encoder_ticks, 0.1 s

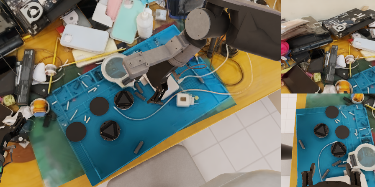R joints 60 54 -62 -111 25 50 64, 363 -66 166, 1 52 -85, 100 -3 -1, 70. L joints 8 19 -19 -118 3 54 -41, 469 323 126, 79 -20 -58, -26 -97 -3, 70. Camera 158 52 810, 29 -15 -95, -45 -89 0
2734,2665,1345,780,2336,2614,2771,70,2133,2262,1829,710,2081,2665,1585,70

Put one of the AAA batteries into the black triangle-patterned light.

2761,2671,1313,786,2330,2611,2773,70,2133,2262,1829,710,2081,2665,1585,70
